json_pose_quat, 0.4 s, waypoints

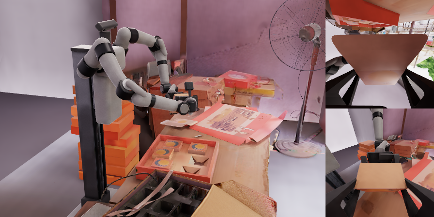R 394 83 211, -61 78 -15, 79 61 -6, 79. L 372 112 181, 61 -79 -8, 79 62 -5, 88. Camera 906 -1661 824, -32 88 -34, 94 34 0
{"right": {"position": [0.394, 0.083, 0.211], "rotation": [0.593, -0.355, -0.672, -0.266], "gripper": 0.079}, "left": {"position": [0.372, 0.112, 0.181], "rotation": [0.603, 0.307, 0.666, -0.313], "gripper": 0.088}}

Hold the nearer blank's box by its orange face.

{"right": {"position": [0.395, 0.083, 0.211], "rotation": [0.593, -0.355, -0.671, -0.267], "gripper": 0.076}, "left": {"position": [0.341, 0.154, 0.184], "rotation": [0.603, 0.304, 0.669, -0.311], "gripper": 0.090}}
